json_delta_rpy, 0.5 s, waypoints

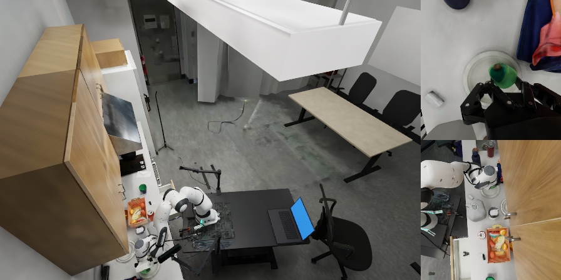R 490 431 38, 3 17 -98, 95 31 9, 61. Camera -3 1060 2001, -6 -74 -67, -100 8 0

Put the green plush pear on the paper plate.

{"arm": {"position": {"x": -3.5, "y": -1.1, "z": -1.1}, "rotation": {"roll": -0.6, "pitch": 0.2, "yaw": -0.3}, "grip": 1.00}}
